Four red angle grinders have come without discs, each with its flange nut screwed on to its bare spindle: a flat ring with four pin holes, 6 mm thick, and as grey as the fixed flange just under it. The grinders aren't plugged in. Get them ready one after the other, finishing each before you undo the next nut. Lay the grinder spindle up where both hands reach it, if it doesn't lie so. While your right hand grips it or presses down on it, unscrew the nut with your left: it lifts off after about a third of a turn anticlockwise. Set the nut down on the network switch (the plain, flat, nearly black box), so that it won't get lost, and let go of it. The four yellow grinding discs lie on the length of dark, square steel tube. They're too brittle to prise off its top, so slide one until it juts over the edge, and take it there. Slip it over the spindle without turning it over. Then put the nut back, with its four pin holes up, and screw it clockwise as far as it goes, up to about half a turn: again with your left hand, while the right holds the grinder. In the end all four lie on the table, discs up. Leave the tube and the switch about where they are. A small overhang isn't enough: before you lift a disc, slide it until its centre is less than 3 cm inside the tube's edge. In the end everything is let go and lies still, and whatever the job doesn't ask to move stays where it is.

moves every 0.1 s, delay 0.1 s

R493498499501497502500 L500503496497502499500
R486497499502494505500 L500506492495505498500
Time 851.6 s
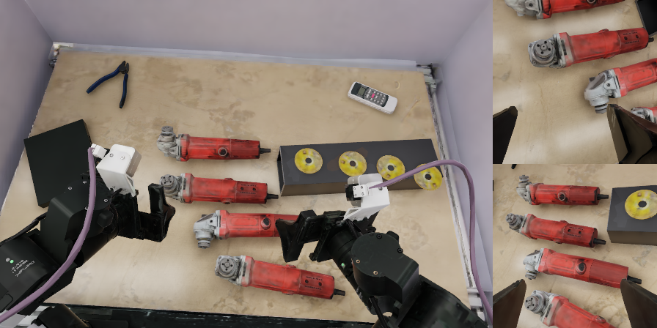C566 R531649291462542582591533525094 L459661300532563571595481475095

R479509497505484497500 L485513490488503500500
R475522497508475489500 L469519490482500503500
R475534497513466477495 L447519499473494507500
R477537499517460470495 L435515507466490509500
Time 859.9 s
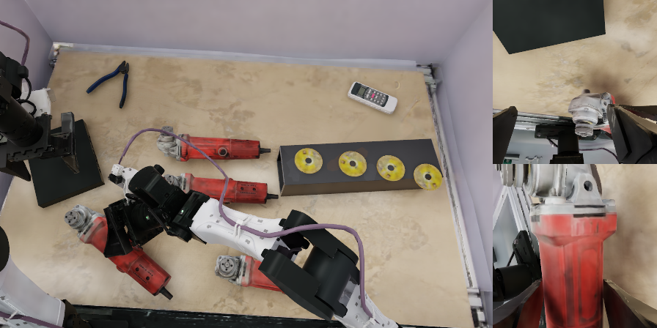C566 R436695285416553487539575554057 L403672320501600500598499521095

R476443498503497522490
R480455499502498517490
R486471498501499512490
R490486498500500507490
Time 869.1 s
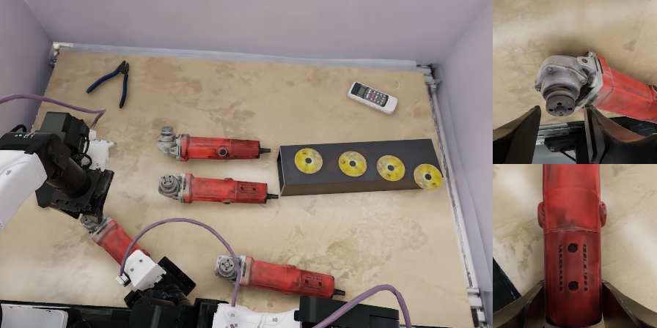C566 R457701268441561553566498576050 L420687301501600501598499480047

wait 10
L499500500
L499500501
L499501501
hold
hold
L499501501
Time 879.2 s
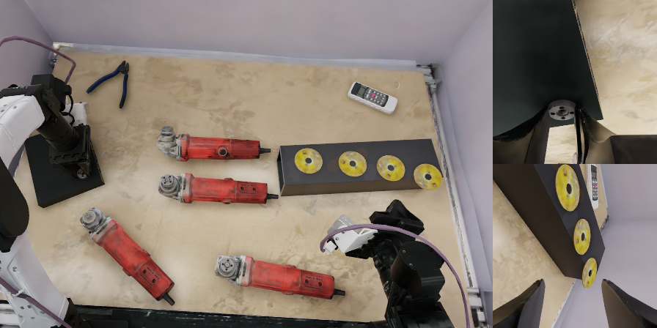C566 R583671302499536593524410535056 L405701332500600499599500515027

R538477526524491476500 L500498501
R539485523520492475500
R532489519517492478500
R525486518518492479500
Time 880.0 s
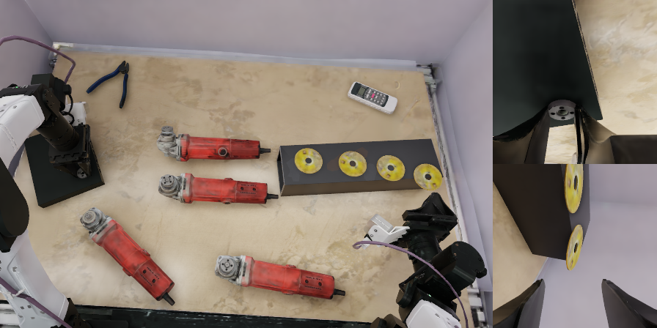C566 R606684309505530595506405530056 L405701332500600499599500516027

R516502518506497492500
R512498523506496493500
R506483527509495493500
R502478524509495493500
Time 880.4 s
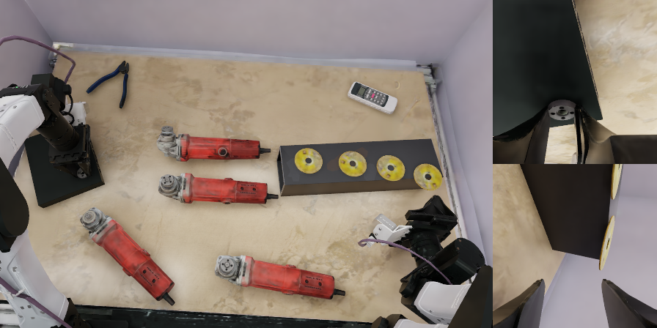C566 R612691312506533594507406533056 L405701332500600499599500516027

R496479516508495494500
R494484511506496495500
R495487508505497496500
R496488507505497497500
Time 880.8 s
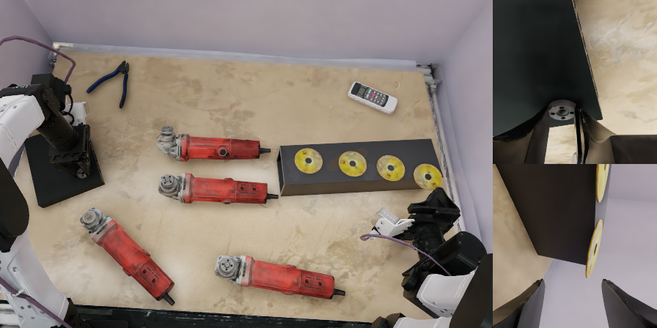C566 R611689314505530595504405530056 L405701332500600499599500516027

R497489506504498497500
R497490506504498497500
R497491505503498497500
R499493504503498498500
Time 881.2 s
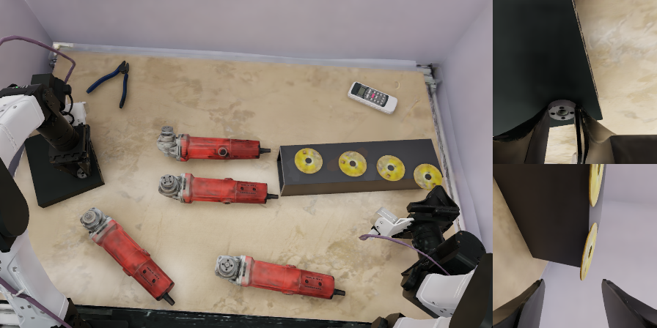C566 R611687316504528596502404528056 L405701332500600499599500516027

R501496503
R500497501
R500500500
hold
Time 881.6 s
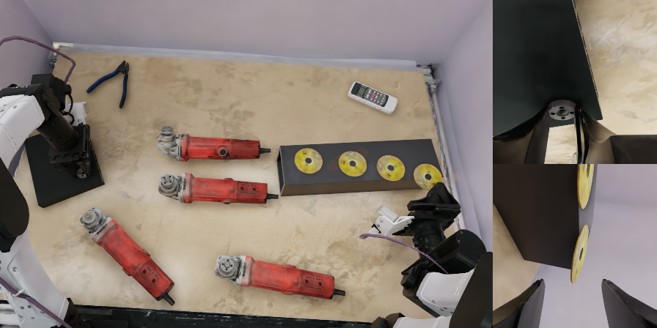C566 R611686316504526596500403526056 L405701332500600499599500516027

hold
hold
hold
hold
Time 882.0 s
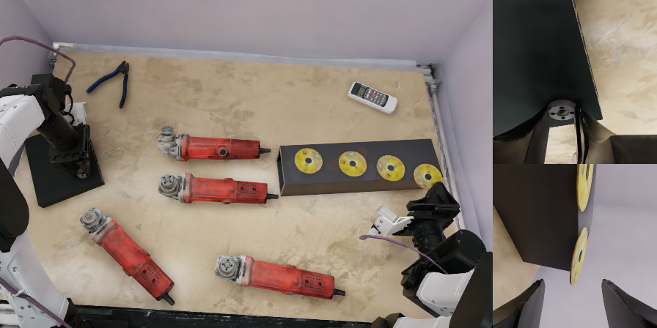C566 R610686317503526597500403526056 L405701332500600499599500516027

hold
hold
R501501502499501500469 L500499500500500500521
R501501505499502500469 L500499500501500500521
R501502508499502500478 L500499500501500500519
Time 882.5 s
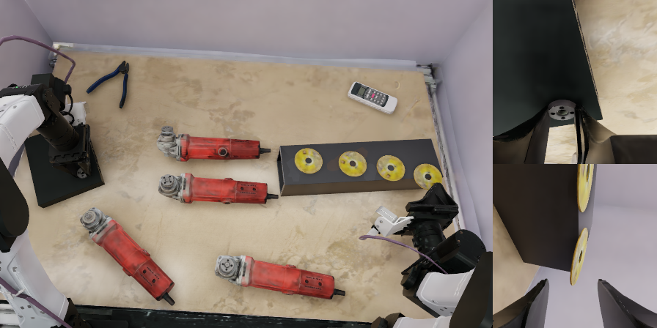C566 R610686317503526597500403526027 L405701332500600499599500516044

R501504510
R500504509 L501502499
R500502508500501501500 L501504498
R501498505501501500483 L501505498
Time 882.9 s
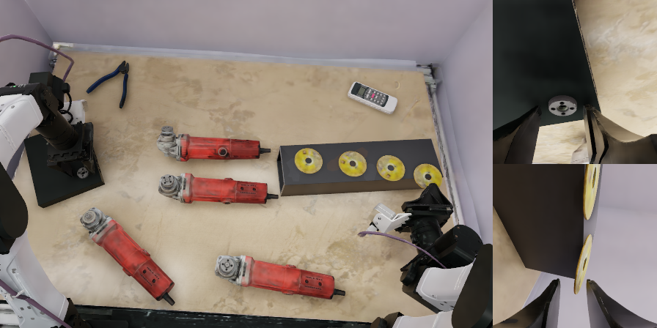C566 R610687319502527596500404527023 L405699332500600501599500516046

R501497504501501500483 L500504498
R501497502501502500488 L500504498
R501497502 L500504498
R501497502 L500504498
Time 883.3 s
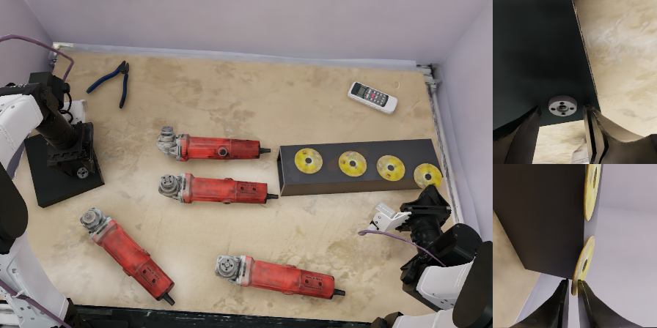C566 R610687319502527596500404527008 L405700332500600501599500516046

R501498502 L501504498
R500498502 L500503499
R501499501
R500501499499501502491 L500497497498500499500
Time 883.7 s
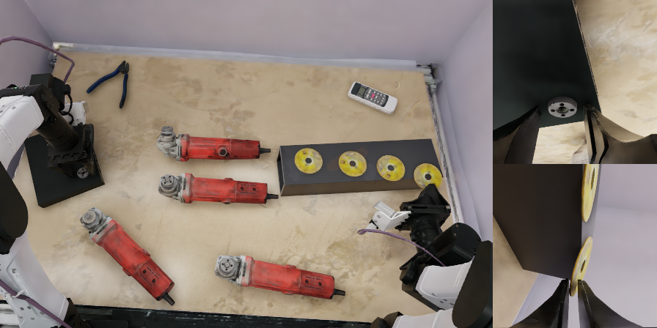C566 R610687320503527596499404527007 L405700332500600500599500516046

R499503497497500503491 L501492494497500499500
R498501496496500503495 L501486497498500499500
R497503494494500505500 L501480502500500500500
R498503492494500505500 L500481504
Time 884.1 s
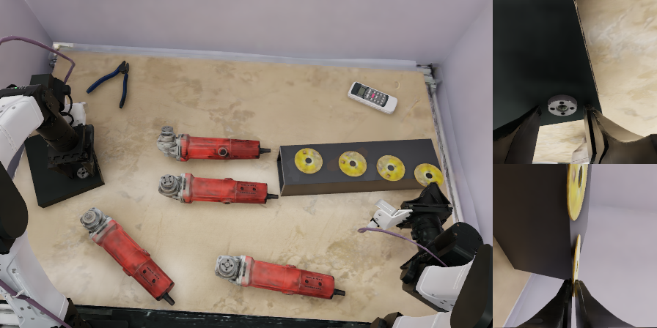C566 R610683320504524597498403524001 L405699331500600499599500516046

R498505490493500505500 L500483505
R503502490493503504500 L500488502
R508498491494505502500 L500489501
R501490506495504501499 L500489502
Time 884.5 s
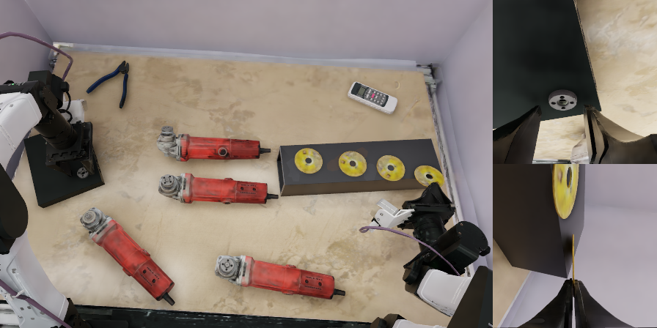C566 R610681319504527596500404527001 L405698332500600499599500516046

R494485521496502501499 L499489502
R481483540496497502499 L499490502
R471484551496493503499 L500492501
R464486554496490503499 L500495500
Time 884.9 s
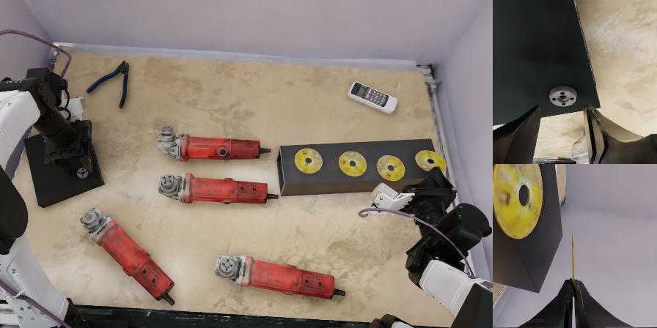C566 R605672330501524597497403524001 L405696332500600500599500516046

R460492553495488503499 L500498500
R449496541495485502499
R441497531496483501499
R432500514496482501499
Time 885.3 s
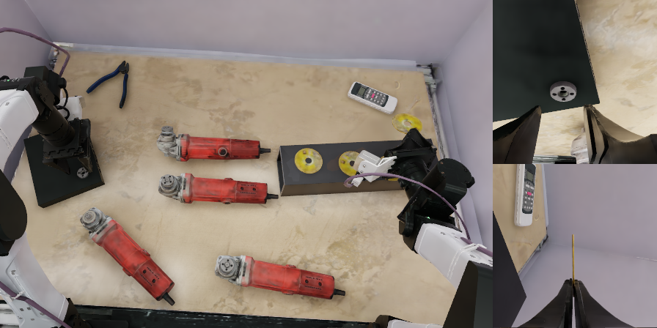C566 R588665348482524596494403523001 L405695332500600500599500516046

R428504504496481501499
R426507495496481500499
R426506491497481500499
R426505489497480500499
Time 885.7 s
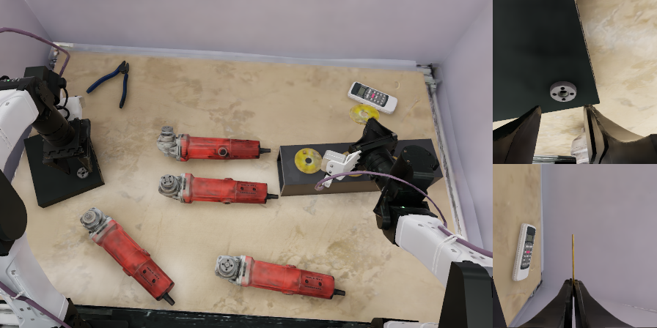C566 R566666349464525590490403522001 L405695332500600500599500516046

R427504488497480500499
R427504488497480499499
R426504489497480499499
R425506489497479499499
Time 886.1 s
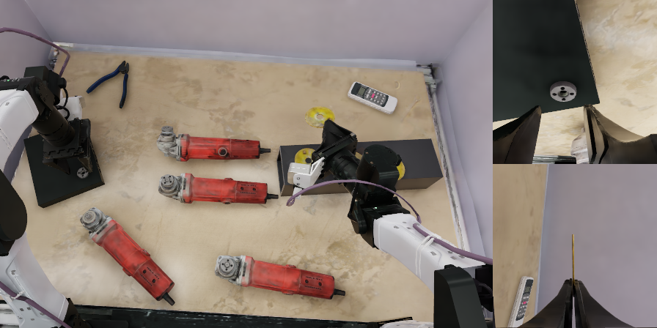C566 R539665347444525579485403519001 L405695332500600500599500516046

R425508488497479499499
R425509488497479498499
R424508487497478498499
R423507486497477498499
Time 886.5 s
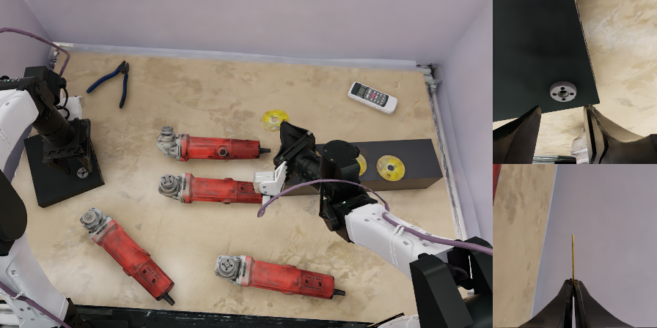C566 R514666345429526565481403517001 L405695332500600500599500516046

R424507485497477498499
R424508484497476497499
R424509483497476497499
R424509483498475497499
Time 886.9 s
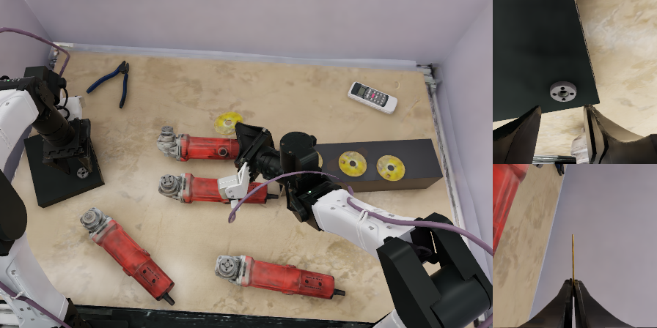C566 R493666343418526551479403514001 L405695332500600500599500516046

R425509482498475497499
R426509477499475497499
R428509472500475497499
R431511462500475497499
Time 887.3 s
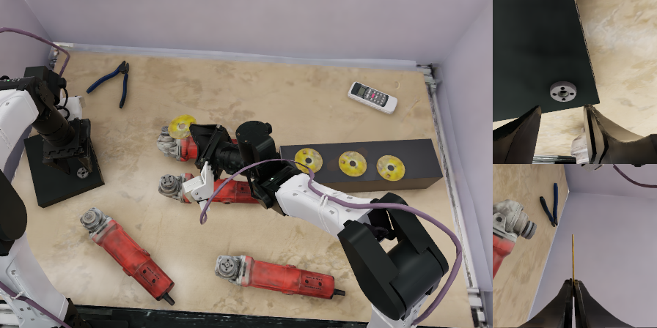C566 R468666340409525532477403509001 L405695332500600500599500516046

R434513456500475497499
R440515450501477497499
R445515447501479498499
R451517444502482498499
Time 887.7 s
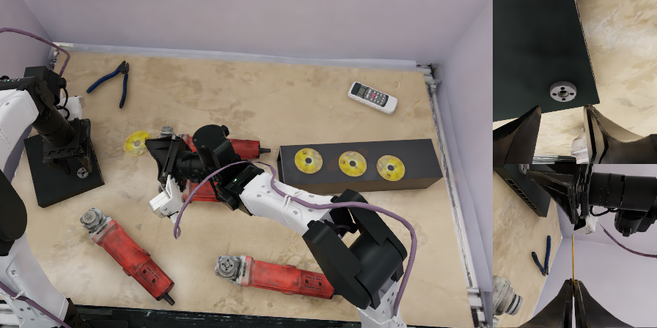C566 R447668328404525512475403502001 L405695332500600500599500516046

R454517443502484498499
R458517445502487499499
R461516449502490500499
R471518461501493500499
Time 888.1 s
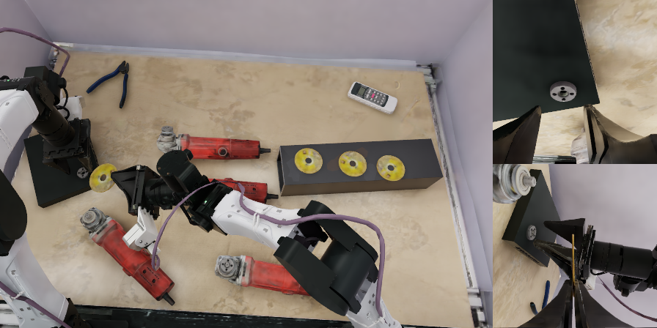C566 R430674308404526496474403498001 L405695332500600500599500516046

R478519472501496500499
R488518486
R494517495
R497511498500501500499
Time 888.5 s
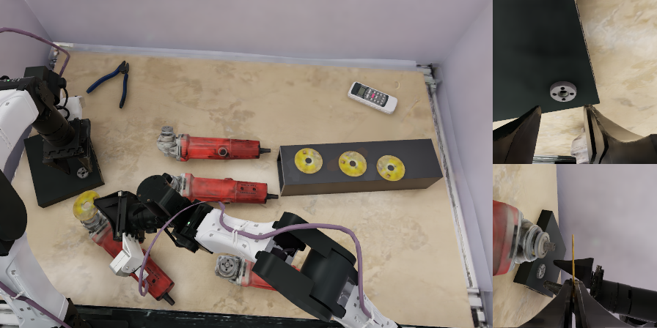C566 R426680302404527494473404497001 L405695332500600500599500516046

R499508497
R500505497
R500505497
R501506498
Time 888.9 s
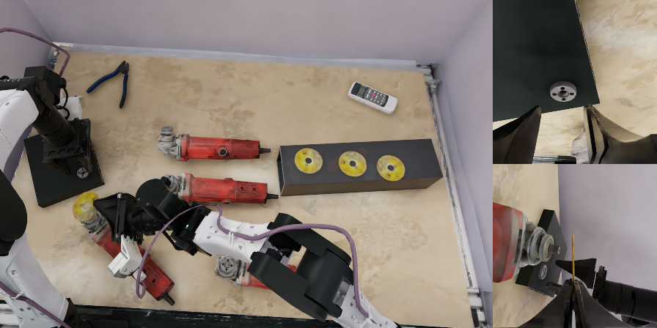C566 R425680302404526495474404497001 L405695332500600500599500516046

R501506498
R501507498
R501507498
R501507498
R502506498
R502504499
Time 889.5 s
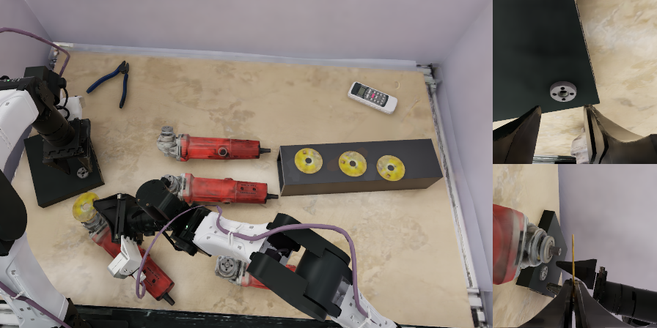C566 R425681302404527495474404497001 L405695332500600500599500516046

R502503499
R501502499
hold
hold
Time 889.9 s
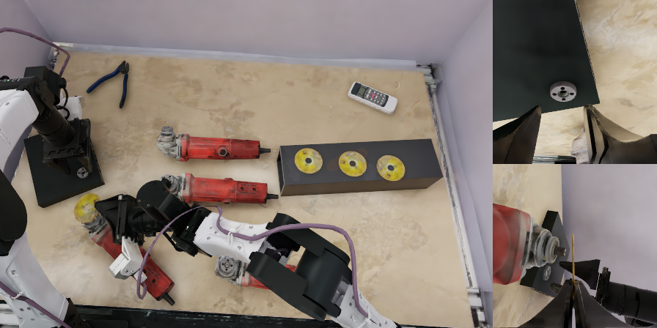C566 R426682302404527495473404498001 L405695332500600500599500516046

hold
R500500499
R499501498
R499501498
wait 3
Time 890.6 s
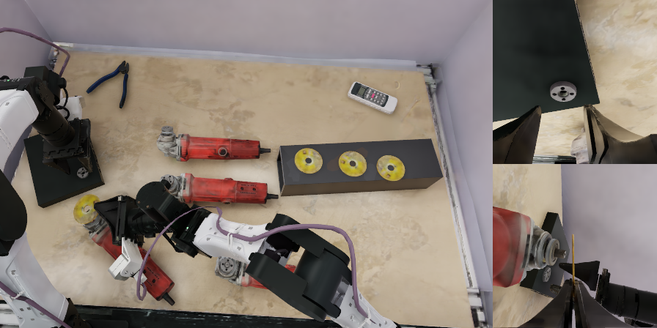C566 R425682301404527494473404498001 L405695332500600500599500516046

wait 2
R500501499
R500500497
R499499495
R499498494
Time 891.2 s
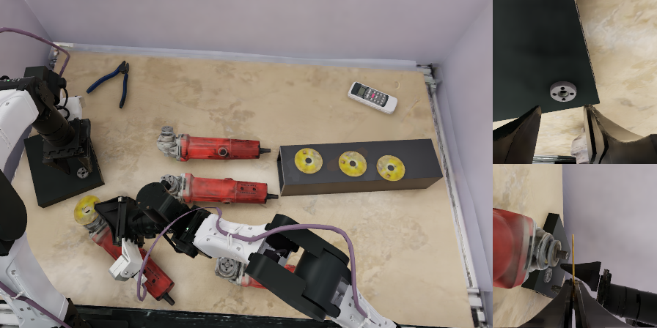C566 R425683300404527494473404498001 L405695332500600500599500516046

R498497493
R498498494
R499500497
R500501499
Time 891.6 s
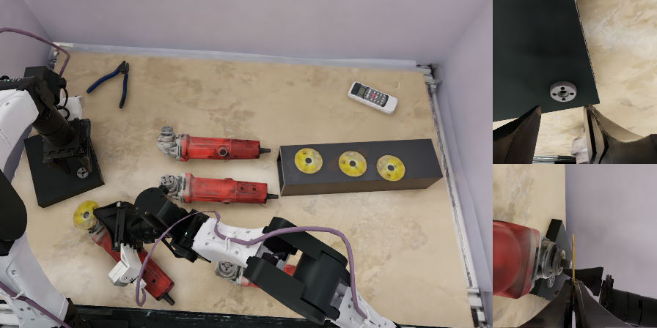C566 R425683298404528493472404498001 L405695332500600500599500516046

R501503501
R501504501501500501499
R501506501
R501507502
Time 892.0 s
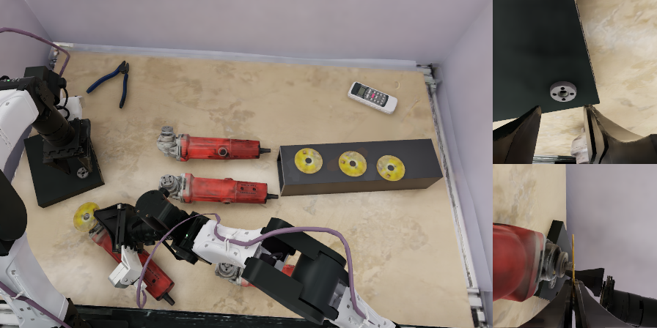C566 R425685297404527494473404498001 L405695332500600500599500516046

R501506502
R501505502
R502503502
R502503502
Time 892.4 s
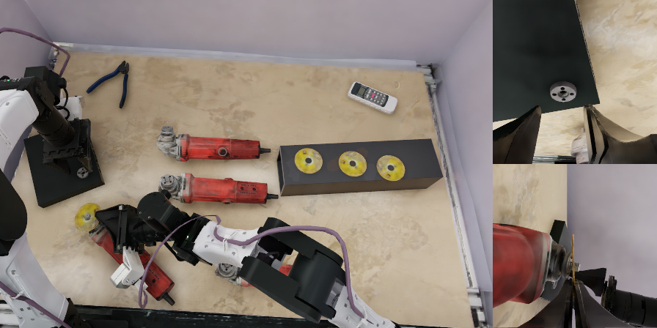C566 R425686298404526494474403497001 L405695332500600500599500516046

R502503502
R502503502
R502503502
R501503502
R501503502
R501503502
R501503502
R501503502
R501503502
R501503502
R501503501
R501503501
R501503500
R501502500
R500502500
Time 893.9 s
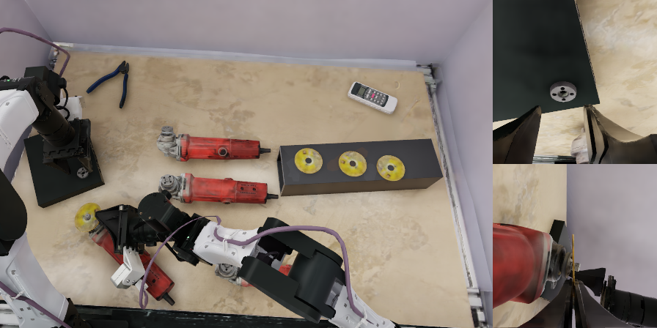C566 R425686298404526494474403496002 L405695332500600500599500516046

R500502499
R500502500
R501502500
R501502500
R500502499
R500502499499500499525
R501502500499500499525
R501501501499500499522
R499494501
R499495500
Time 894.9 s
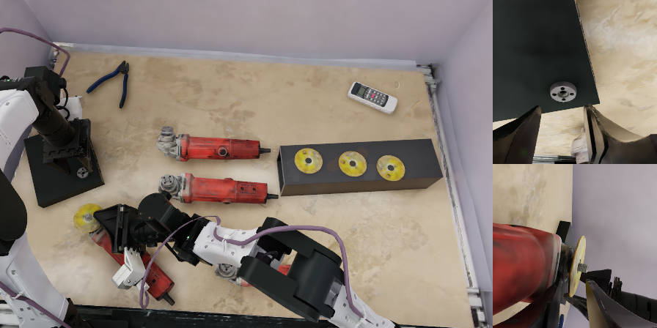C566 R425688297404528494472404497025 L405695332500600500599500516046

R499495499
R499495500
R502492501500500502500
R504489501501500503500
R518486509501506503500
R532482517502512503500
R539477511488523503500
R537472503475531503500
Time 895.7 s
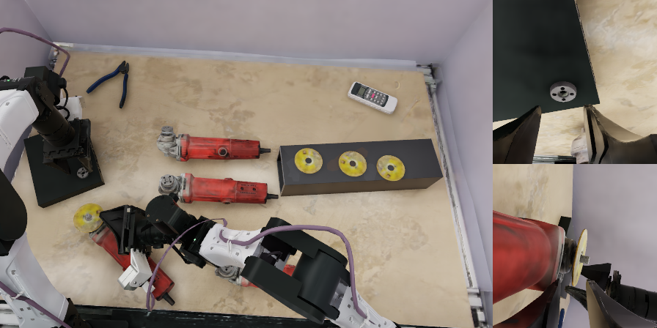C566 R433690298405530499470405501025 L405695332500600500599500516046

R528465492466538508514
R520458483463540512514
R518461476462542514526
R522472476461543513517
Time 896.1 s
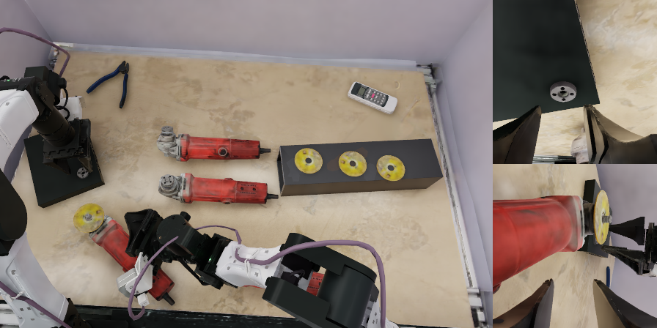C566 R442688293409535521475412541043 L405695332500600500599500516046

R527481479460545510527
R530487479459545508517
R531488477459545508514 L500501501
R531492472458544507500 L500502502501500500500
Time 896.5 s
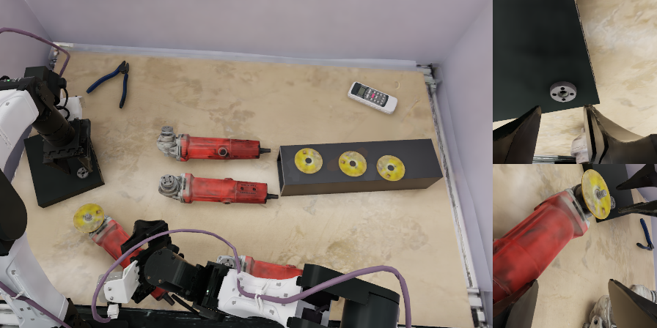C566 R449687285420543542503433574071 L405695332500600500599500516046

R528492468458543508500 L500505502
R524492466458542509500 L500507502
R513487464457541516500 L501510502
R505481466457540521500 L501513502
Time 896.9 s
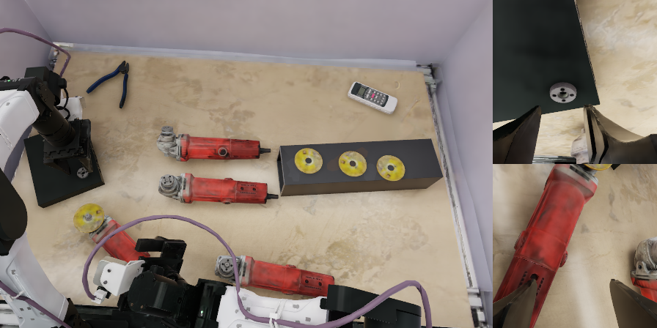C566 R456688276436558550537466586073 L405696332500600500599500516046

R502485475468533520500 L501514501
R501491483478525517500 L500513501501500500500
R501493490489516512500 L500510501
R500494494495510508500 L500508503
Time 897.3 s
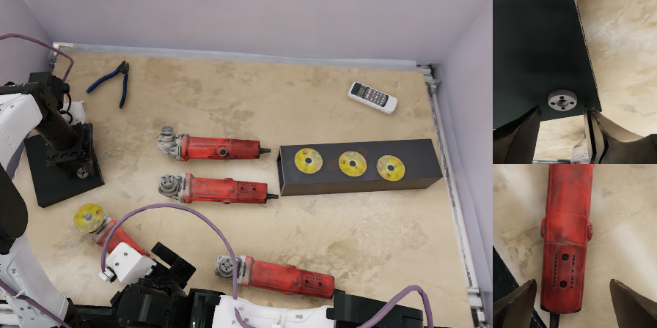C566 R458690269442564550562495578073 L405699331500600499599500516046

R499491497499506506500 L500506503
R498489498500504505500 L500504503
R498489499501503505500 L500504502
R498489499502502505500 L500503502
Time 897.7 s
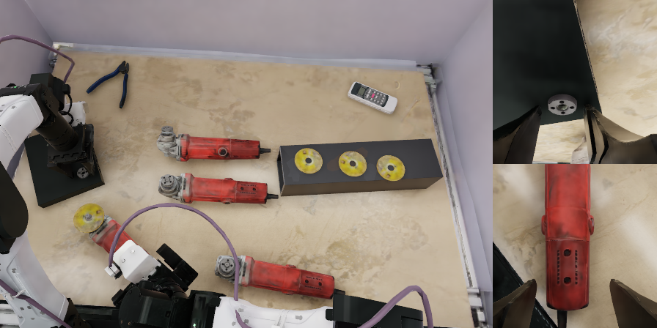C566 R458691269443565550565498576073 L405700332500600500599500516046

R497488499502502505500 L500503501
R497488499503502505500
R495486499503501505500
R495486500502501505500
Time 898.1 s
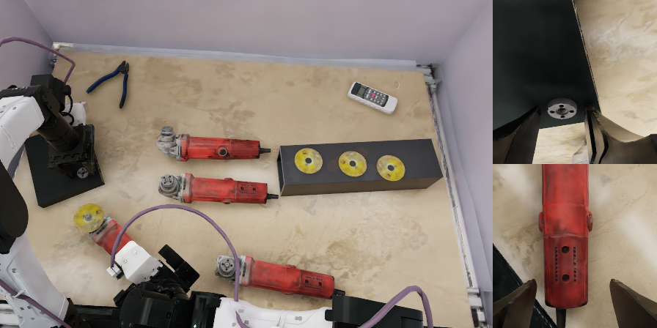C566 R459691268444565551566497575073 L405701332500600500599500516046

R495487501501501505500
R496490502501501504500
R497494501
hold
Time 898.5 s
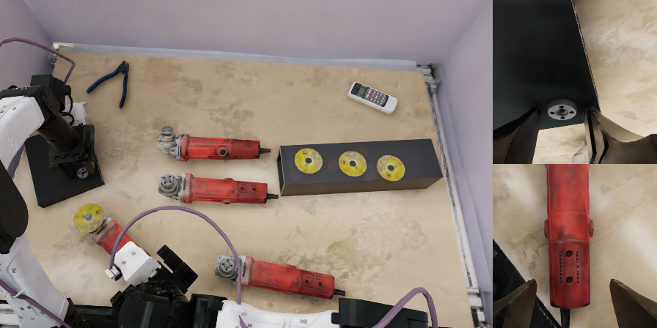C566 R457688269442561553566499575073 L405701332500600501599500516046

hold
R500502499
R500502499
R500502499
R500502499
R500502499
R500502499
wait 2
L500499500499500500460
L500499500499500500460
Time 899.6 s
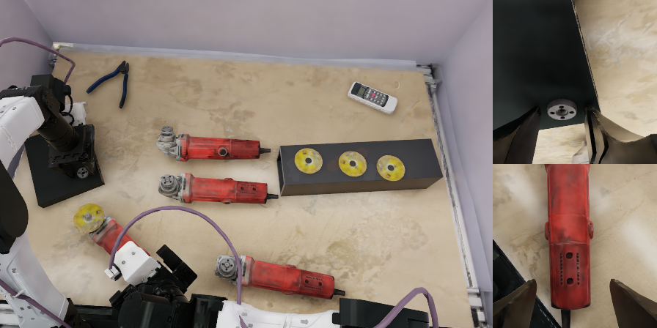C566 R457688269441561553566499575073 L405701332500600500599500516034

L500499500499500500467
L500499500499500500475
L500499501500500500475
L500499501500500500475
R497502500500499501500 L500496498498500500490
R493503501500499504500 L501492494497500499490
